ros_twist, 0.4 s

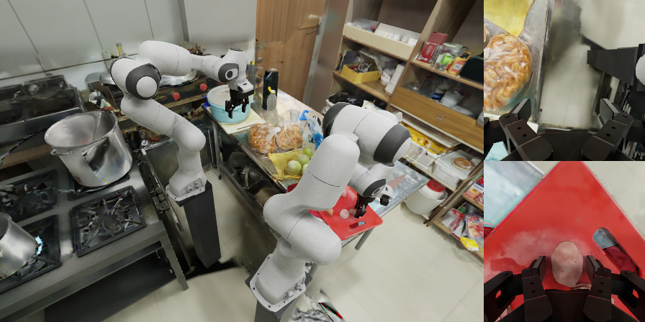R 482 -374 30, 0 0 -100, -89 -45 0, 50. L 330 335 314, -1 0 -100, -100 0 1, 85. Camera -389 -502 976, 49 55 -67, 74 -67 0

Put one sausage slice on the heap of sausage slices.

right_twist: {linear: {x: -0.003, y: 0.002, z: 0.048}, angular: {x: 0.00, y: 0.00, z: -0.02}}
right_gripper: {position: 0.038}
left_twist: {linear: {x: 0.000, y: 0.000, z: 0.000}, angular: {x: 0.00, y: 0.00, z: 0.00}}
left_gripper: {position: 0.085}
